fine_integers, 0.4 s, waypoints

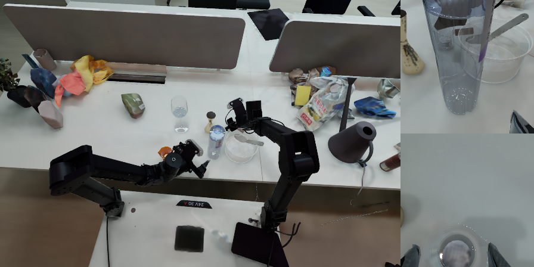R 442 -158 73, 57 41 -72, 59 -81 0, 52. L 221 -19 119, 67 -65 -36, -70 -72 -1, 87. Camera -161 -26 897, 53 2 -85, 7 -100 2
44226,-15839,7261,-25811,-8400,-10529,5188,22115,-1860,11939,21185,-8643,14656,8686

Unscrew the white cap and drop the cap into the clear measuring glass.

42933,-16696,9545,-25748,-8352,-10578,8750,22118,-1867,11912,21206,-8653,14627,8756
